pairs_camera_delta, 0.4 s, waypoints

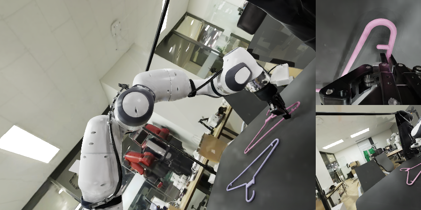R 523 41 739, 70 71 10, -48 56 -68, 7. Camera 365, -85 -49 17

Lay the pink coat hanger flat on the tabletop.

position x=+8 y=+6 z=+3 rotation rx=+0.1 ry=-0.2 rz=+0.3 grip=-7
